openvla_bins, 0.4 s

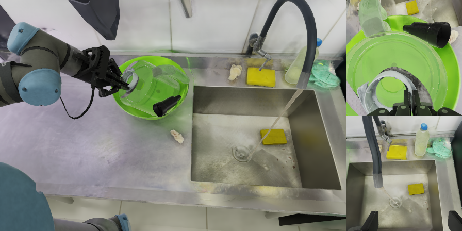R 398 -65 403, 5 -1 100, 100 7 -5, 88. L -160 -97 728, 60 26 76, -11 96 -24, 5. Camera 1017, -4 -48 -87

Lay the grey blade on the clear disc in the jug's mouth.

128 128 128 128 128 128 255 136 132 138 127 128 128 6
